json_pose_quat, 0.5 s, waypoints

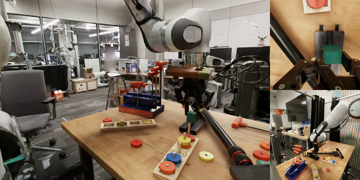R 589 -3 63, 0 0 -100, -18 98 0, 32. Camera 65 -308 277, 63 75 -21, 76 -65 -2
{"arm": {"position": [0.589, -0.003, 0.063], "rotation": [0.000, -0.089, 0.996, 0.002], "gripper": 0.032}}

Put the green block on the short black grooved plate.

{"arm": {"position": [0.588, -0.003, 0.050], "rotation": [0.001, -0.092, 0.996, 0.001], "gripper": 0.000}}
